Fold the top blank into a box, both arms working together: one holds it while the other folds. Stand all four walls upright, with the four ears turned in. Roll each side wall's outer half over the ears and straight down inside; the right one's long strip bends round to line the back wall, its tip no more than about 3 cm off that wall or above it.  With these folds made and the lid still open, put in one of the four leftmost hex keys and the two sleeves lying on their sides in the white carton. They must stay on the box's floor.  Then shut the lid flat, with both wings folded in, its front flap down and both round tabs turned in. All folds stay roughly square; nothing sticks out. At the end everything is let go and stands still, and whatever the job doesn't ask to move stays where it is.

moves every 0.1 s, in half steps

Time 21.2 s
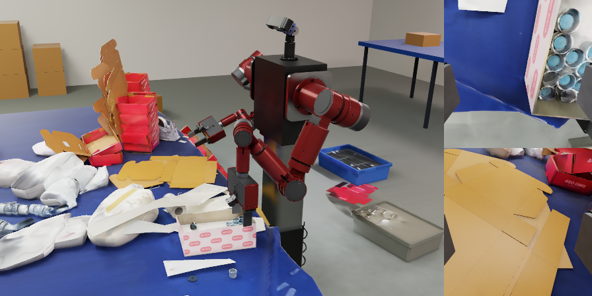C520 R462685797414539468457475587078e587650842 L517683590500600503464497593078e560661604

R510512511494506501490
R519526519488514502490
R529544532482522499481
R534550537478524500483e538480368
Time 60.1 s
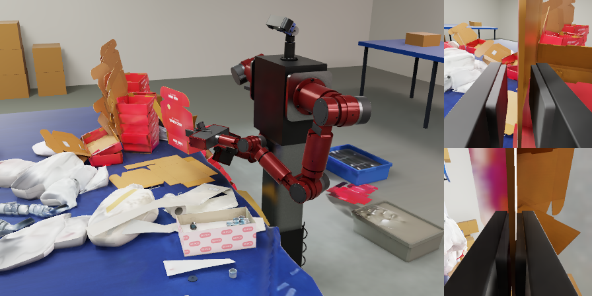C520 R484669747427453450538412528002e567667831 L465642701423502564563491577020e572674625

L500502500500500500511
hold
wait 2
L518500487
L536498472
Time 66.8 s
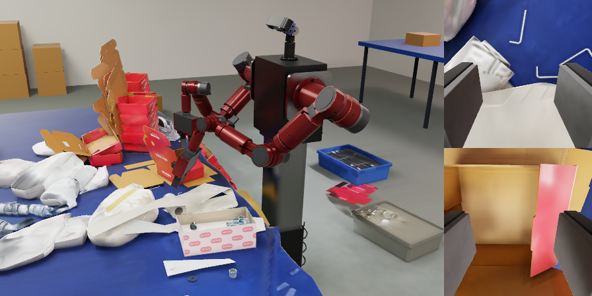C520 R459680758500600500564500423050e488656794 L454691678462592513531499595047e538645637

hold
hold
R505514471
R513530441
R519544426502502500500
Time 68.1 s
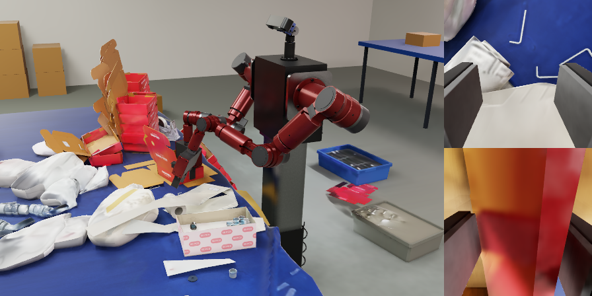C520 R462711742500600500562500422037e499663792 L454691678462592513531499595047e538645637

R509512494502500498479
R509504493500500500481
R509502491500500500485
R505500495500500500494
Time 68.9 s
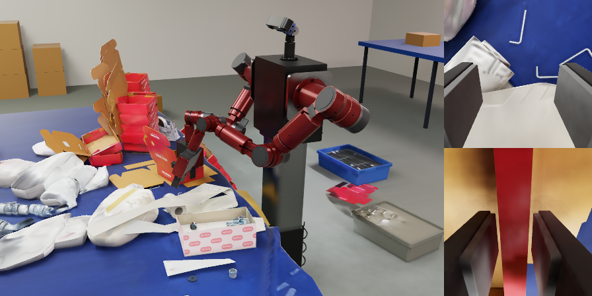C520 R464707741501600501562500422025e499662790 L454691678462592513531499595047e538645637

R496402503500500500511
R485390506498500500510
R480388515498500500507
R458422541e469476495
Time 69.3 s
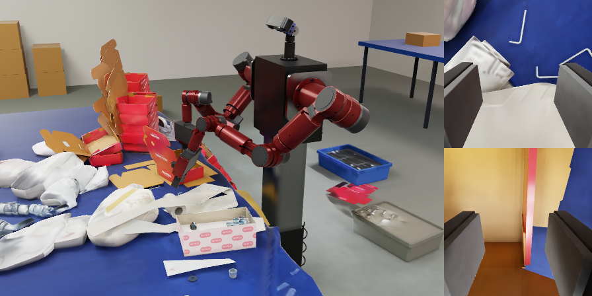C520 R460686745501600501563500422039e491655787 L454691678462592513531499595047e538645637

R438460567e469490521
R430482584498502500492
R423492591500502502492
R424496595500502502492
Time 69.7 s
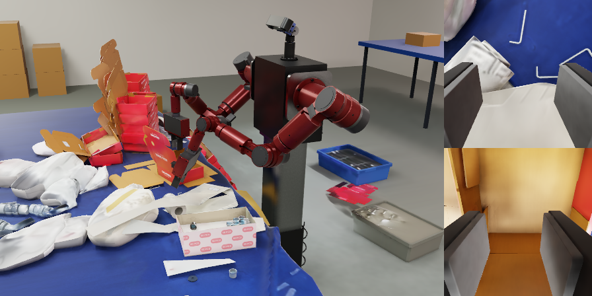C520 R445682762500600500563500422031e484654796 L454691678462592513531499595047e538645637

R426496593500500500494
R451520562502502500495
R477544532
R499552508500500500512
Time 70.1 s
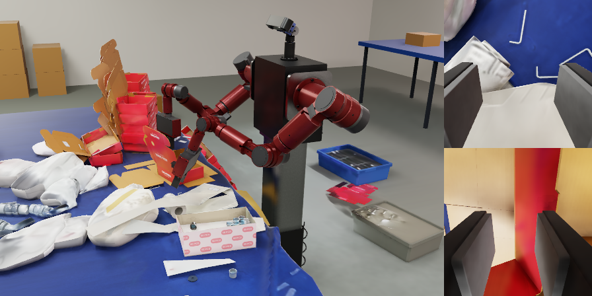C520 R437687773500600500562500422030e481654804 L454691678462592513531499595047e538645637

R511550492500500500513e528526496
R514556488502500498520e531526489
R516560483500500498516
R513566490
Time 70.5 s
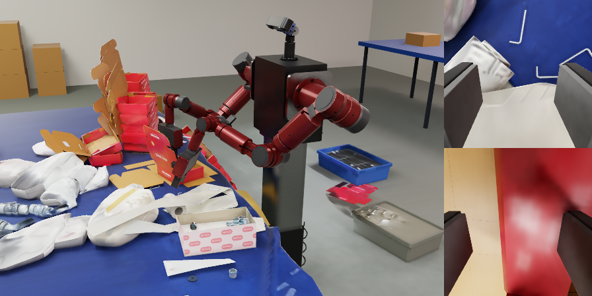C520 R438700770500600500562500422055e487659804 L454691678462592513531499595047e538645637

R511570494
R508560499502498498486
R503550504502498498486
R497528509502500500477 L492518515500496500493
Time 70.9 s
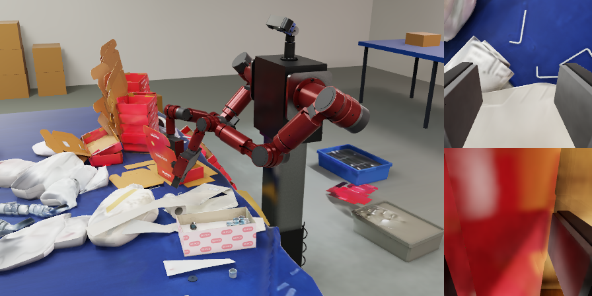C520 R439711770500600500563500422036e491662806 L454692679462592513530499595046e538644638

R496512511500500500480 L483536533500492500493
R493504509500500500481 L482552541500492500487
R493502509500500500486 L482562541498492500488
R497500505500500500495 L494556523498496498495
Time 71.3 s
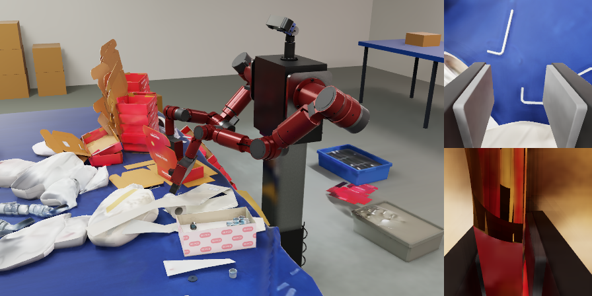C520 R438712772500600500563500422013e491663807 L450704687461591510524500597032e537640645

L501542508
L500522500
L502506498
L500500500
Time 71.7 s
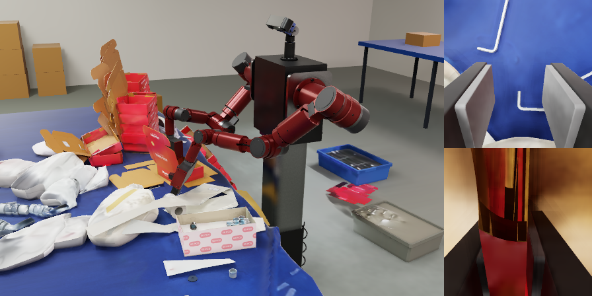C520 R438712772500600500563500422012e491662807 L450708687461592510524500597031e537640647

hold
hold
hold
L500510500500500500495
L500520500500502500495
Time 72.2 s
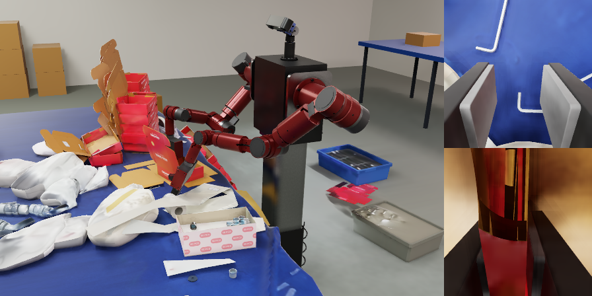C520 R438712772500600500563500422012e491662807 L450709687461592510525500597028e537640647

L502524500500504500495
L502524502500504500495
L502520500500502500495
L500514500500500500495
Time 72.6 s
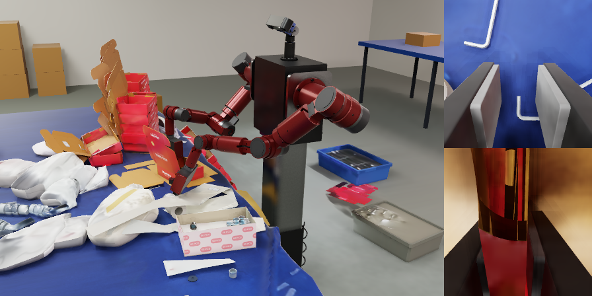C520 R438712772500600500563500422012e491662807 L450713687461591511527499596022e537640647

L500510500500500498495
L500506500500500500495
L500504500500500500495
L502506500
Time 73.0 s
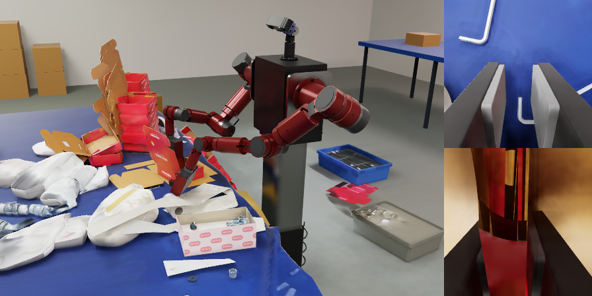C520 R438712772500600500563500422012e491662807 L450715687462592511526499596016e537639647

L500500500500500500495
L500500500500500500495
L500500500500500500495
L500500500500500500495
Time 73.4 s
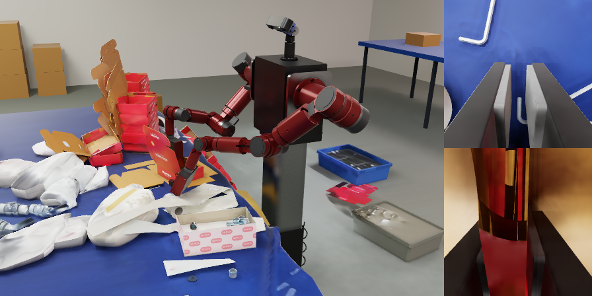C520 R438712772500600500563500422012e491662807 L450715687462592511526499596008e537639648

L500500500500500500495
L500500500500500500495
hold
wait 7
L500492500
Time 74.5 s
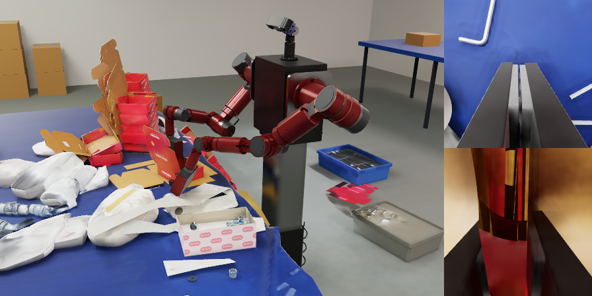C520 R438712772500600500563500422012e491662807 L450715687462592511526499596001e537639647

L500482500
L500460500
L500440500
L498440500
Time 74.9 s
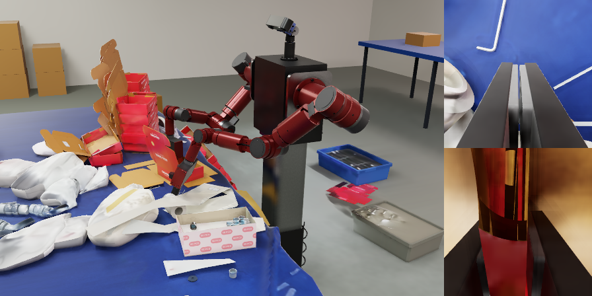C520 R438712772500600500563500422012e491662807 L450705687462592511526499596001e536640646

L496446501
L498472500
L498494500
hold
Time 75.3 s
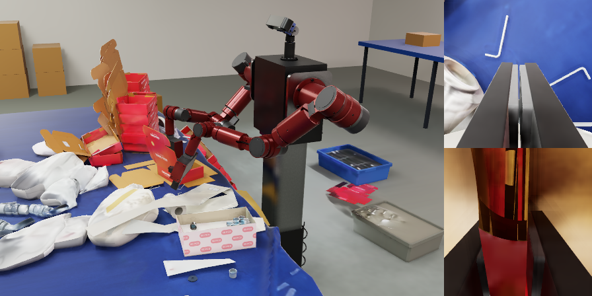C520 R438712772500600500563500422012e491662807 L450700687462592511526499596001e537641645

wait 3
L524484508503510506500
L545468515506520509500
R503496493 L566464520510528513500
R508492485 L579454524512534514500
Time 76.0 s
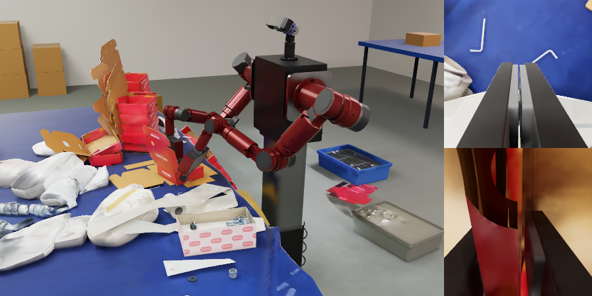C520 R439712771501600500562500422012e491662806 L461691691457587523543497590001e543651639

R515494469500502500500 L572472543510536515500
R520498458 L557484564510534515500
R525500452 L549494581510532515500e543536530
R528500449500502500500 L543502592510532515500e546532545
